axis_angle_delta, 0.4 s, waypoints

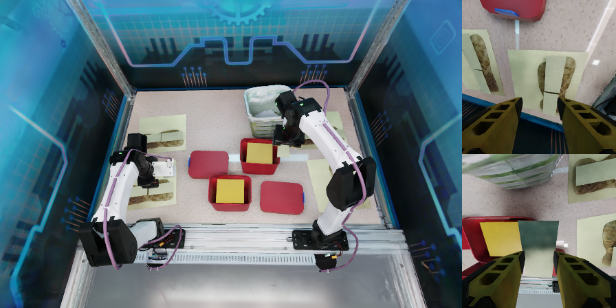R 323 -176 174, 13 6 -99, -8 -99 -7, 41. L 218 325 118, 21 2 -98, -97 -14 -21, 53. Camera -155 -9 975, 48 4 -88, 1 -100 -4

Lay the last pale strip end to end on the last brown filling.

right position: -2.0 -12.9 -3.7; rotation: -0.38 0.46 0.80 9.0; gripper: 3.1
left position: 0.0 0.0 0.0; gripper: 5.4
